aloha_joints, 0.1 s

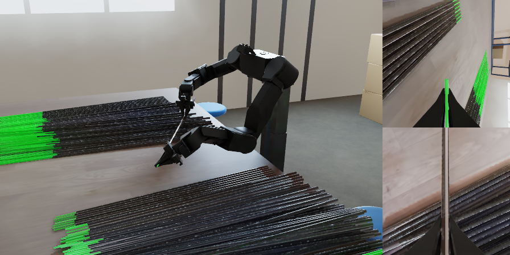R joints -32 62 51 -116 -61 16 57, 341 -206 129, 24 45 -86, 88 -47 0, 9. L joints 38 -9 14 71 55 40 -47, 641 334 136, 82 -14 -55, 49 -29 82, 3. Camera 987 1688 805, -32 -88 -34, -94 34 0
[0.667, -0.152, 0.237, 1.232, 0.960, 0.701, -0.821, 0.03, -0.556, 1.077, 0.889, -2.021, -1.070, 0.276, 0.987, 0.09]

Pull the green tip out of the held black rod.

[0.705, -0.187, 0.248, 1.148, 0.975, 0.664, -0.819, 0.00, -0.512, 1.179, 0.875, -2.030, -1.079, 0.324, 0.916, 0.00]
